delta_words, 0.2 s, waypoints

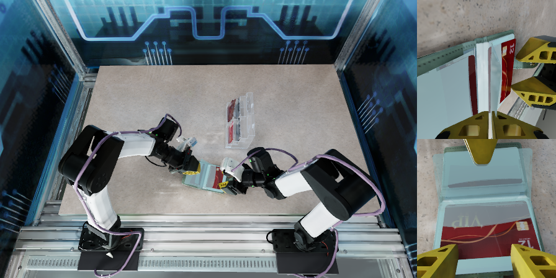R 46 910 375, -77 59 23, 28 -1 96, 41. L -47 892 397, 75 62 -20, 61 -78 -13, 3. Camera 933, -1 86 51, 100 1 0

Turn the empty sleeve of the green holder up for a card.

R right 13 down 19 near 9 tipnear 3 cw 1 tipright 4 open 1 L left 3 down 1 tipnear 1 tipright 5 close 3
